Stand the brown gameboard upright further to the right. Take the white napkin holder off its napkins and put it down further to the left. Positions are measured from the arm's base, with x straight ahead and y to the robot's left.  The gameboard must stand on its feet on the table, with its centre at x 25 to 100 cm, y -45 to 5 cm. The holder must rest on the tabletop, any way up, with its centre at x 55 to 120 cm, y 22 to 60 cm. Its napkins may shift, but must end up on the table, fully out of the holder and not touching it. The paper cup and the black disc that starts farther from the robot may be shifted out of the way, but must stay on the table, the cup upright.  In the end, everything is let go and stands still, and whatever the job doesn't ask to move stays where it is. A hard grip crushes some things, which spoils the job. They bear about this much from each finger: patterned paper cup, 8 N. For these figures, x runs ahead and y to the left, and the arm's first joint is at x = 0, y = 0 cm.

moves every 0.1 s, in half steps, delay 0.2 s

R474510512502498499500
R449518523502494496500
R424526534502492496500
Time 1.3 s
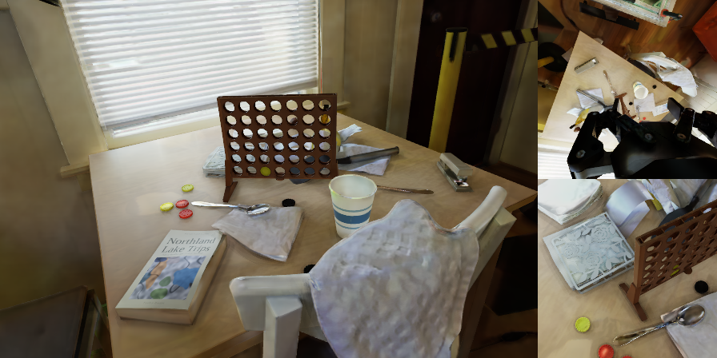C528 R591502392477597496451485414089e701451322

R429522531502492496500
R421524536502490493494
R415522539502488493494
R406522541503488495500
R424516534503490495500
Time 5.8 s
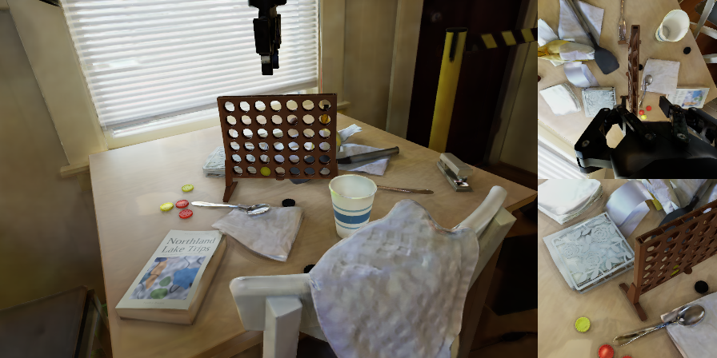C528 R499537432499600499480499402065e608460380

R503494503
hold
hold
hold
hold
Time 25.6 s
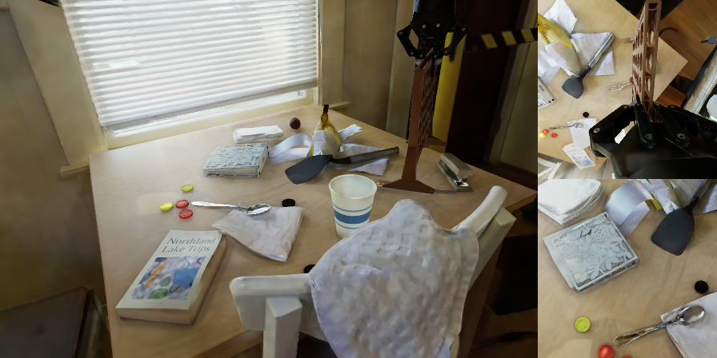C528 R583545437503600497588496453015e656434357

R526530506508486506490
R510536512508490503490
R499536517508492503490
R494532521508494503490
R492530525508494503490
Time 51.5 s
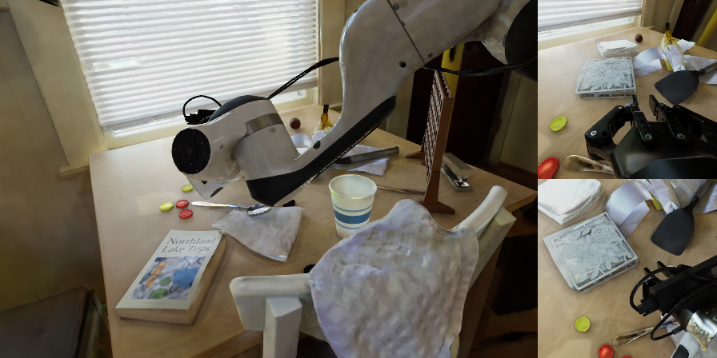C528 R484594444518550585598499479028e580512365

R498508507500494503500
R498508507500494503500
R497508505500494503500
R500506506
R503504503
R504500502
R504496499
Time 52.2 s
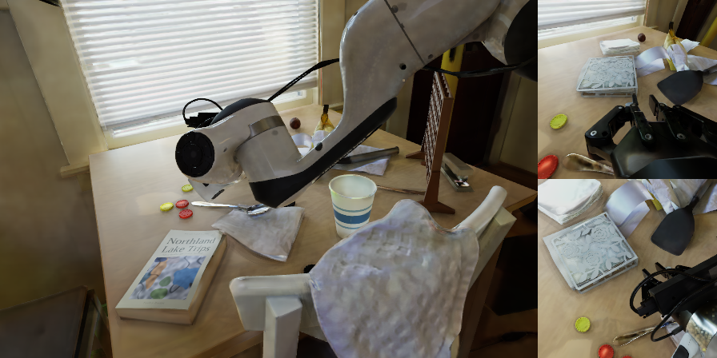C528 R484595444516550585598499482028e580512365

R503494497
R502496496
hold
R499502496
R499504496
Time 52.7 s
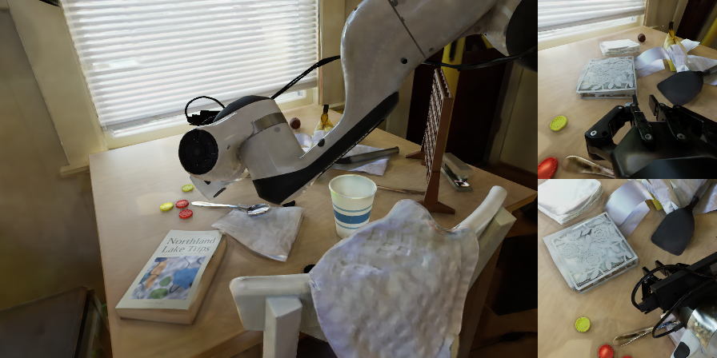C528 R484594445516550585598500482028e580510365

R497504497
R499502498
hold
hold
hold
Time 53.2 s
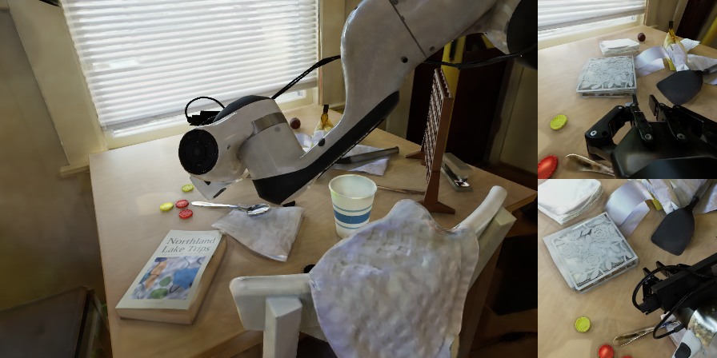C528 R484595444516550585598500482028e580510365

R500518518
R501536536
R503550550
R498554557
R493548551
R489536546
R486524539
R485516534
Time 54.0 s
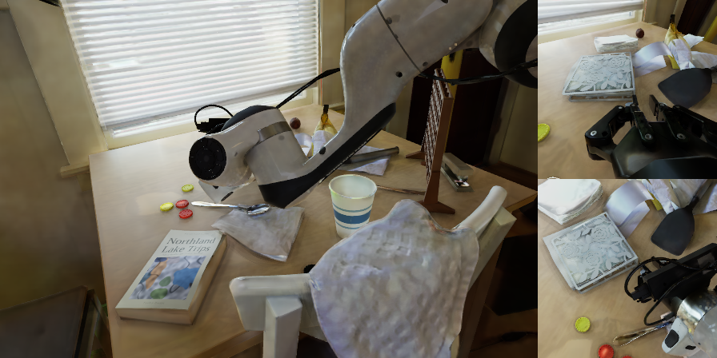C528 R487602451517551585598500480028e580515369

R485510529
R485508526502494499500
R487508527500494497500
R488508529500494497500
R488510529500494497500
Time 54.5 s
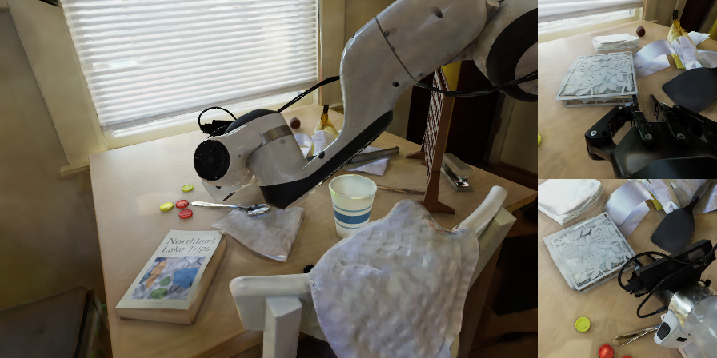C528 R488604455517551585598501480028e581519371

R488510526
R488506520
R487504516
R488502513
R488502510
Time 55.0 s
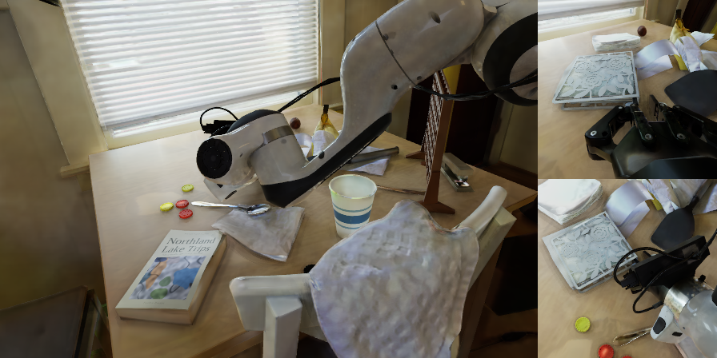C528 R488605458517551584598500480028e581521372

R488502510
R488502510
R488502510
R490500506
R493498504
R494498500
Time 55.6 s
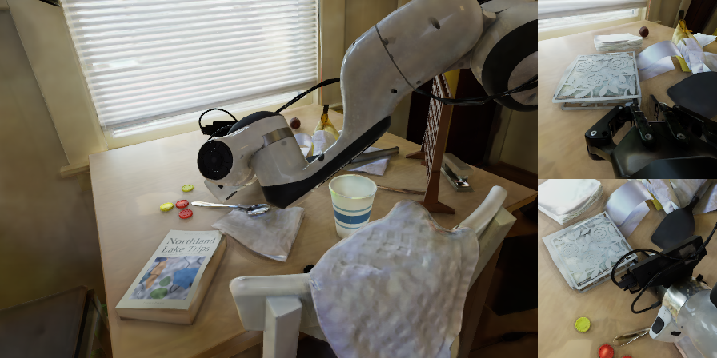C528 R487606459516550585598499482028e582522373

R497496500
hold
hold
hold
hold
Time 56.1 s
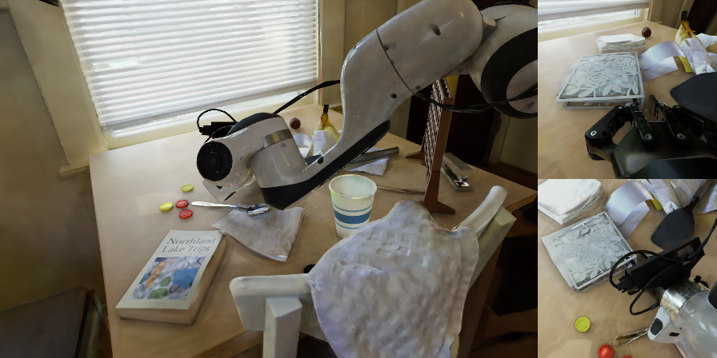C528 R486605460515550585599500483028e582524373

hold
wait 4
R503500503
R505500509
R504500507
R502500506
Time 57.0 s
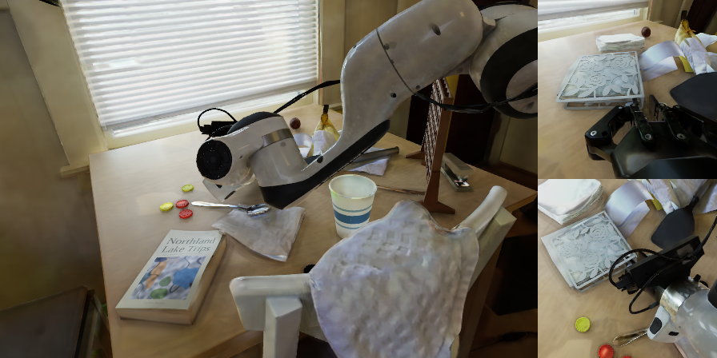C528 R486605460515550585599500483028e582524373

hold
hold
hold
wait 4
R498500501501500502472
R500500500501500502472
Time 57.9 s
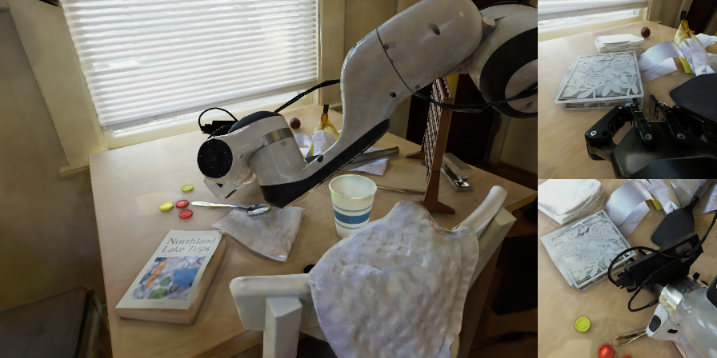C528 R487605461515550585598499483028e582524373

R500500500500500500475
R500502500500500500484
R500502500500500500493
hold
hold
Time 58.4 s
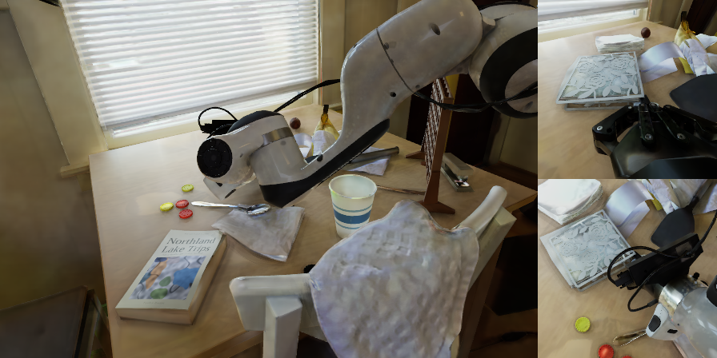C528 R486605461515550585598500483003e582524373

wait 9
R500492494493500501497
R501480489486500502497
R500470484479500503497
R500462479474500504497
R502444477463500506497
R505432475454500505497
R509422477447500506497
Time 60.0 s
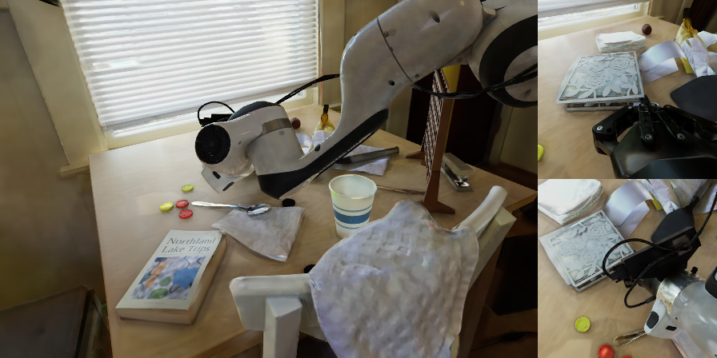C528 R485603461515556581598500482003e582520375

R512416480446498507497
R514436480460498505497
R513456478476498502497
R512478474489498499497
R509492471495496497497
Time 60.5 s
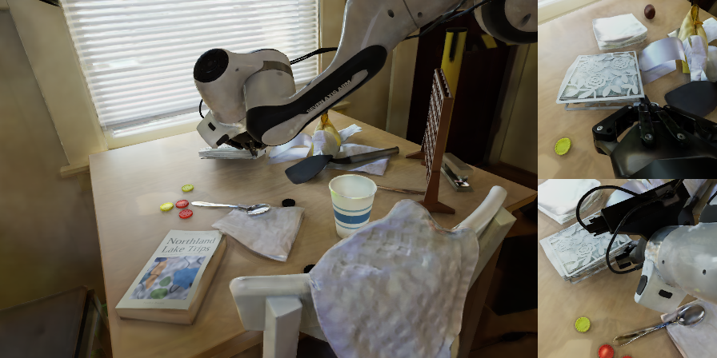C528 R485592461512577563598500481003e585506382

R508492472
R506486479
R508482485
R511486491
R513498494
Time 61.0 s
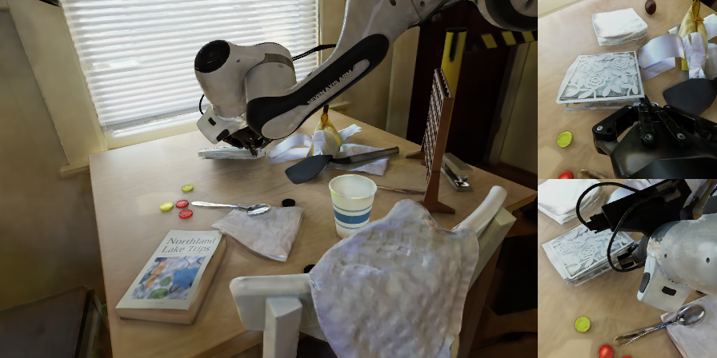C528 R485591459511579561598499483003e586503382

R515508495
R510514497
R506514500
R500508503
R497502505
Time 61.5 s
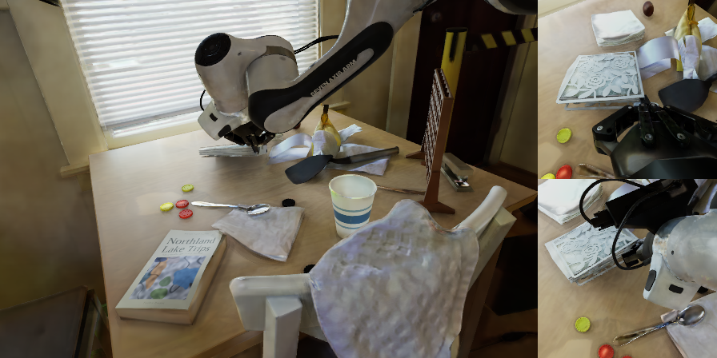C528 R487589458512579560599498483003e586499382

R494498505
R495498507
R495498507
R495498507
R494498505
R495498504
R494500502
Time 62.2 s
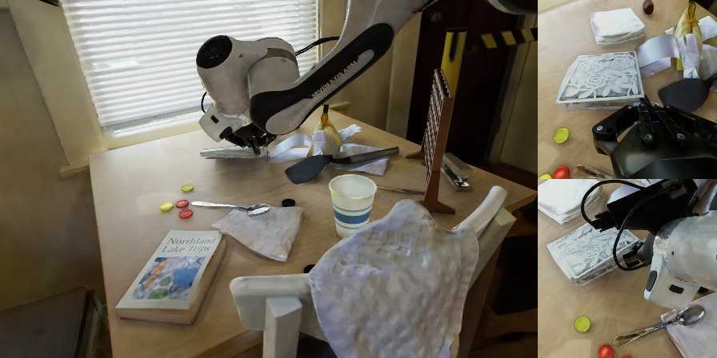C528 R487590458512579560599497483003e586499382

R496502501
hold
R498504501
R498504501
R498504501
hold
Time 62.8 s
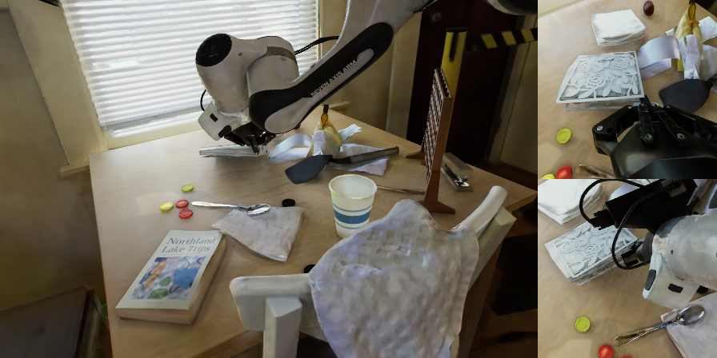C528 R486590458512579560599498483003e586499382

hold
hold
hold
R502498499
R503498497
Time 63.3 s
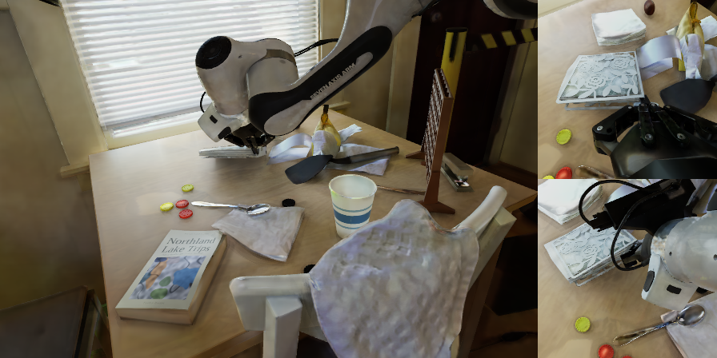C528 R486590458511579560599498483003e586500382

R503498497
R503498497
R504498499
R504498499
R504498499
R504498499
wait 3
R503482503484500503497
R504464507468500506497
R505448512457500508497
R506434513450498509497
R505434512447498509497
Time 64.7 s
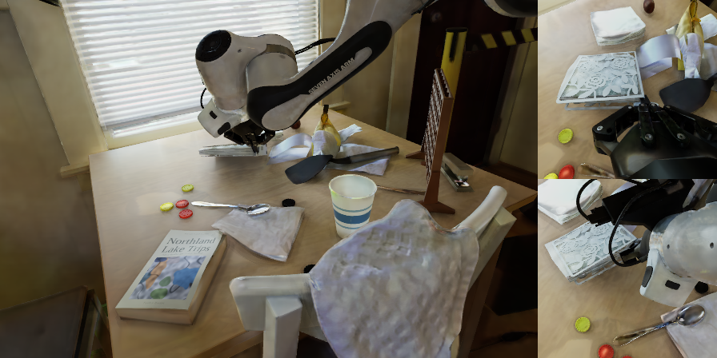C528 R486588459511582556598498482003e587499383

R504440505447496509497
R500452497450496509497
R496460493452494509497
R491480492464494510497
R485500495477494510497
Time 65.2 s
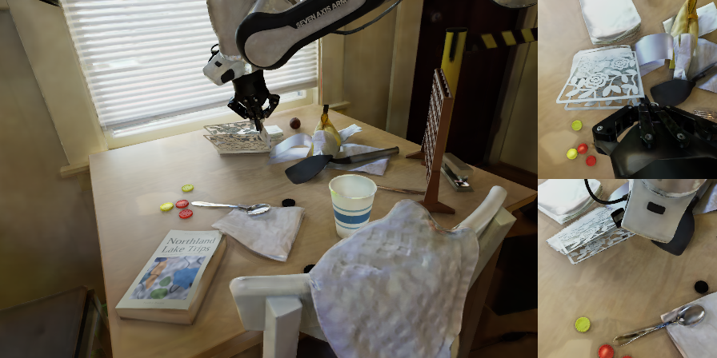C528 R490575462510595531598496481003e591497391

R482514497484494509497
R483518496488494508497
R485514495490494506497e498526504
R486508496491496508497
R487504498492496506497
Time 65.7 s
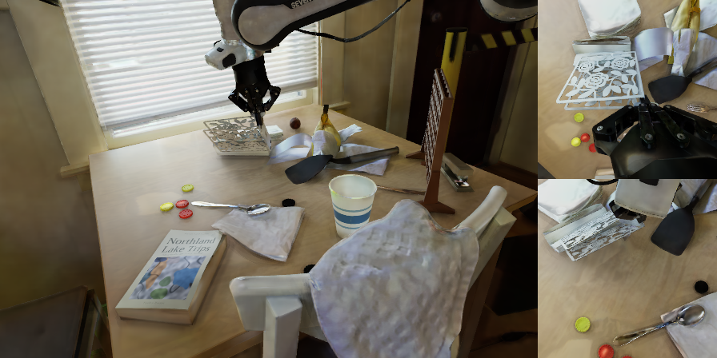C528 R490573461508597522598496482003e591501392

R493502501495498504497
R494500502
R498502501
Re501494502
Re504488502
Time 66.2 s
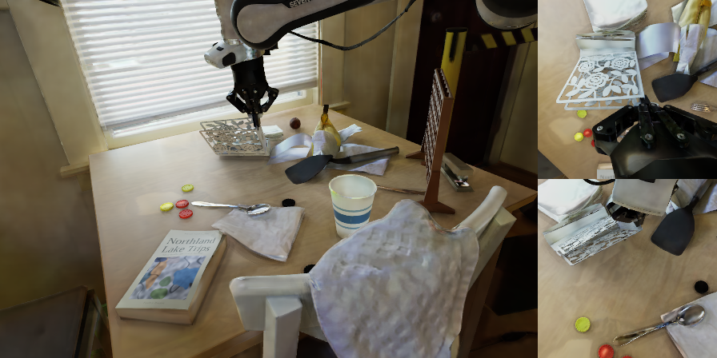C528 R488574461505598519599498484003e591504393

R503498500e504486502
R504496502e503486500
R504496502e504484502
R504498502
R505498503
